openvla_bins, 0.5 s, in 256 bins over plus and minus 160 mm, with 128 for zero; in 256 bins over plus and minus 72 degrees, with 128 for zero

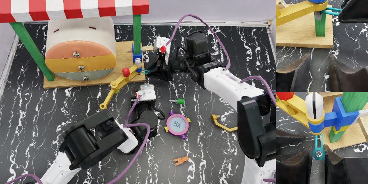R 42 -76 864, -93 -2 38, 18 -90 40, 20. L 9 -10 912, -15 -89 44, 99 -13 6, 33. Camera 853, 0 -44 -90

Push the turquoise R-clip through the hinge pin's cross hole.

122 126 129 128 128 128 0 128 128 128 128 128 128 93
